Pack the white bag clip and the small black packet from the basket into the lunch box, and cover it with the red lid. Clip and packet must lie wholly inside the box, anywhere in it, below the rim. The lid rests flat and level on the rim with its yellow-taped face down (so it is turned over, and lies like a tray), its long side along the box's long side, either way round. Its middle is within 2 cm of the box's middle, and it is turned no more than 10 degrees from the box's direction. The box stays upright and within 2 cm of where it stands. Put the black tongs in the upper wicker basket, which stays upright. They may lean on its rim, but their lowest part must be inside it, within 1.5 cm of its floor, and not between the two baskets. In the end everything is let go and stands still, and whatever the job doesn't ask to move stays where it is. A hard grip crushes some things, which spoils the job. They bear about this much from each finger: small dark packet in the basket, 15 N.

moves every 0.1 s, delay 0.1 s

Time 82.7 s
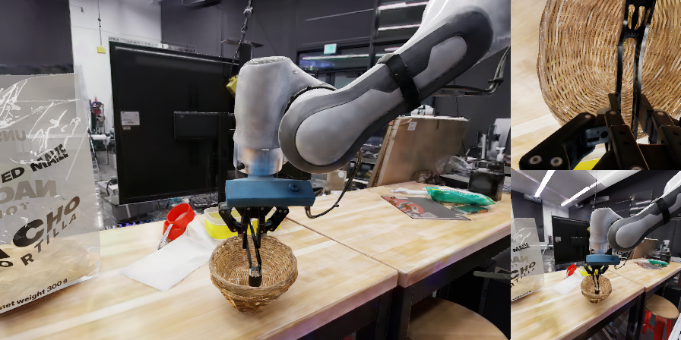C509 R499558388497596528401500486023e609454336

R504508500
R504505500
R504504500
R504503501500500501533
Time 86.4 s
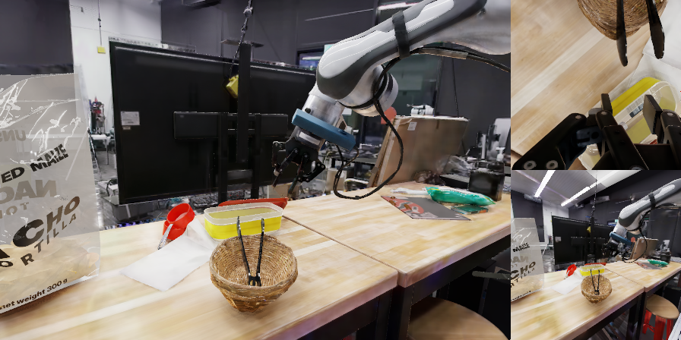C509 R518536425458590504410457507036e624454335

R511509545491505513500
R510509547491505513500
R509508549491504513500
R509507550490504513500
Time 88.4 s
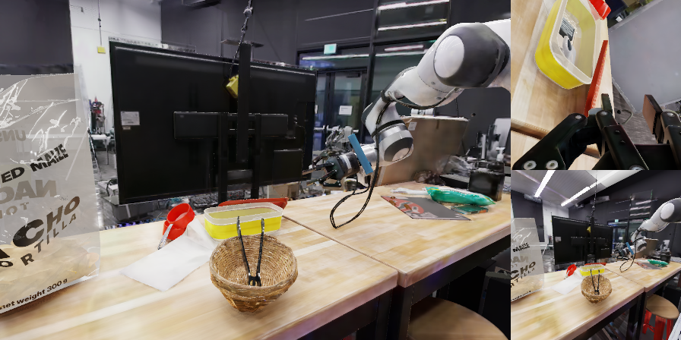C509 R541543484405530492470422555036e605464384

R490540511491500506500
R489535507491499504500
R490531505492499503500
R491528504493499502500
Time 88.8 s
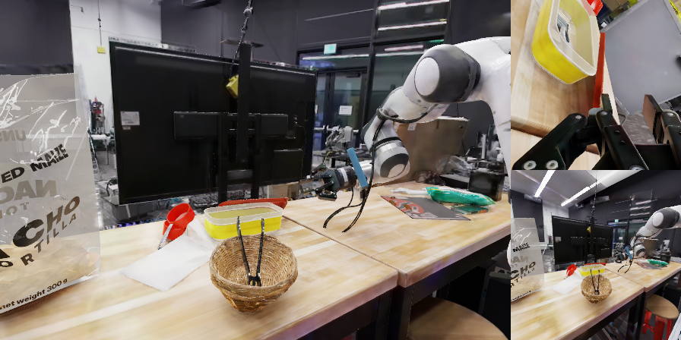C509 R539551487403523493477423559036e602469391

R493523503494498501500
R494522501495498501500
R494521501495498501500
R493522500495498501500
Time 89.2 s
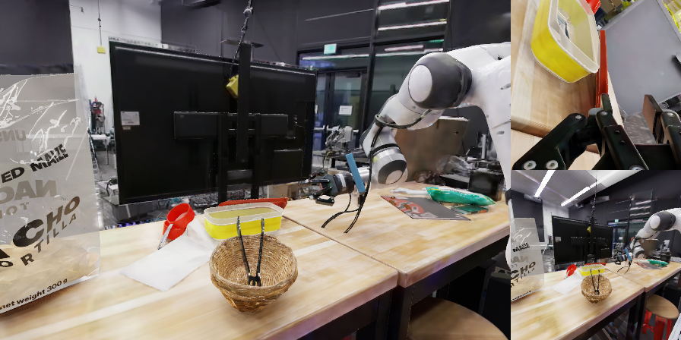C509 R538553488402520493480423561036e601471394

R493524500494498501500
R493523499494498500500
R494521499495498500500
R495518500496498499500
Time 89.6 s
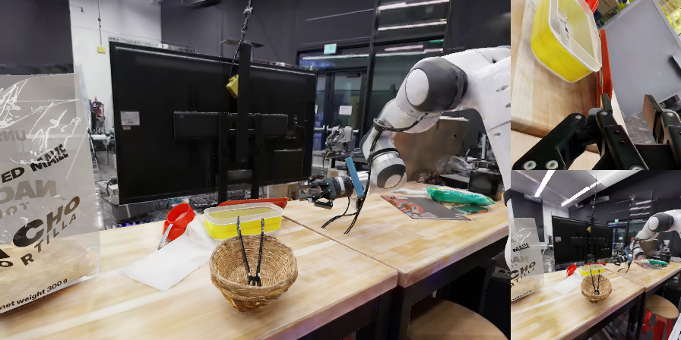C509 R537556488402518494482424562036e601472396

R496515500496498499500
R496514499496497499500
R496514499496497498500
R497514499496498498500
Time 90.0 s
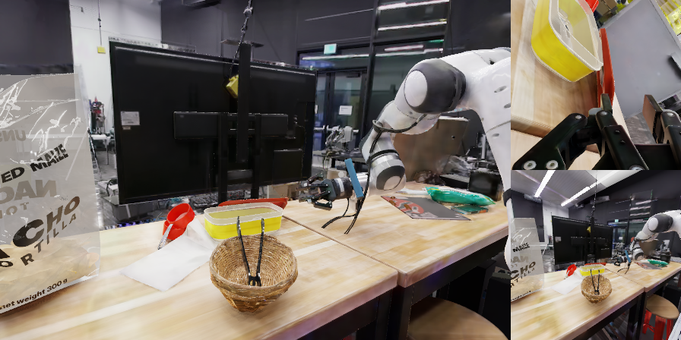C509 R537557488402517493482424562036e600473397

R498511499496498498500
R499506499497498499500
hold
R502499499
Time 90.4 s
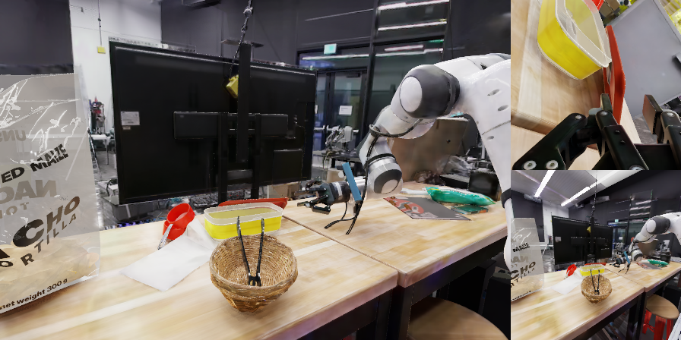C509 R536560488402518491481426564036e599475399

R502498499
R501498498
R500499498
R500499498
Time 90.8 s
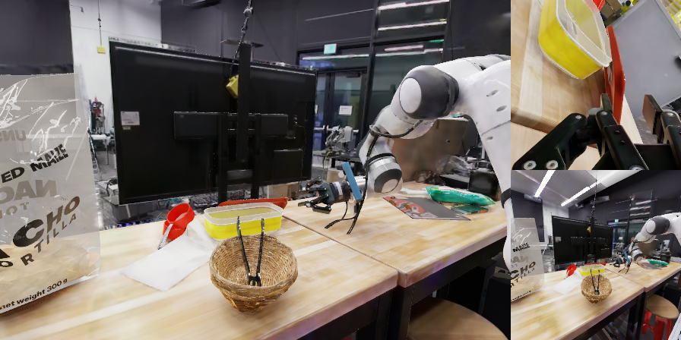C509 R536560488402518490480426564036e599475399

R500499498
R500499498
R500499498
R500499498
R492501498
R486504498
R485504499
R484506501
R486507503
R487507505
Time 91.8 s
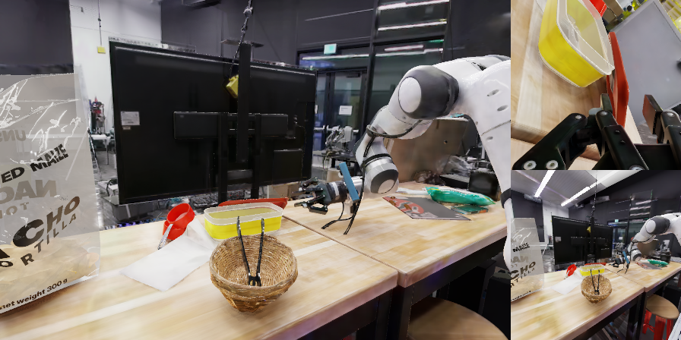C509 R532560486402517488479426564036e599475399

R487508507
R487507507500503499500
R487508508500503499500
R487508508500503499500
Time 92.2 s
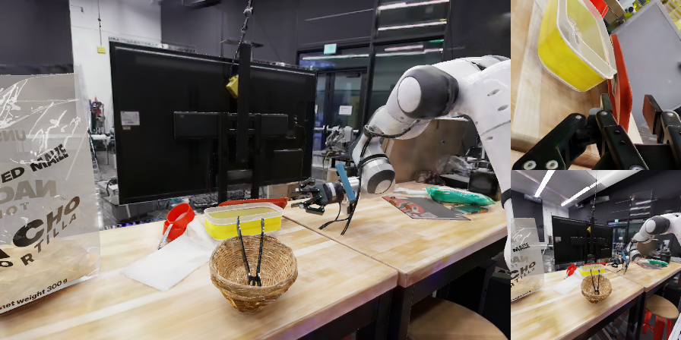C509 R530560485402517487478426564036e598475399

R489508509501504500500
R492507510501504500500
R494507510501504499500
R496507510501503499500
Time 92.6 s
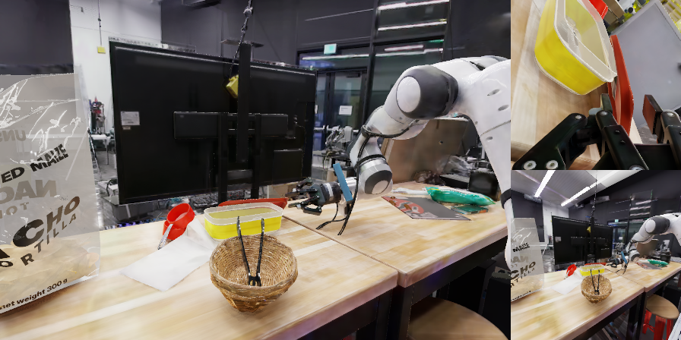C509 R528560485402517487479426564036e597475399

R496507510501503499500
R496507509501503499500
R496506508
R497505506501502500464
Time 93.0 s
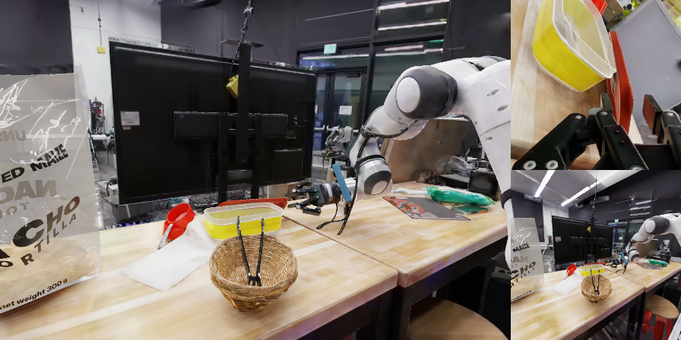C509 R527561486402518490480426565036e597476399

R498503504501501500464
R500501502501500500467
R502500501501500500476
R502499500501500500486
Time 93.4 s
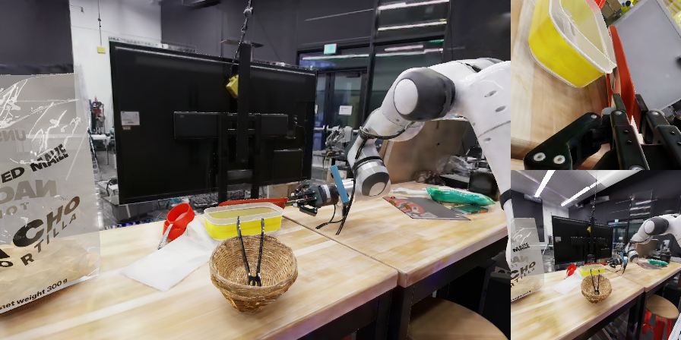C509 R526562487402518490480426565011e596476399

R502499500500500500490
R502499499500500500490
R501499499500500500490
hold
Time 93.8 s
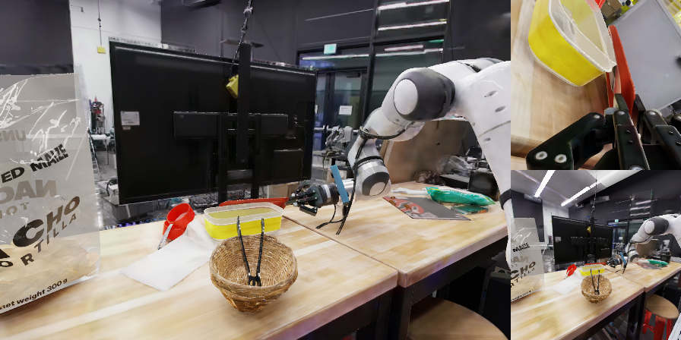C509 R527562487402518491480426565010e597476399

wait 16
R500489499
R500478499
R499457500
R499440501
R500434501
R501435501
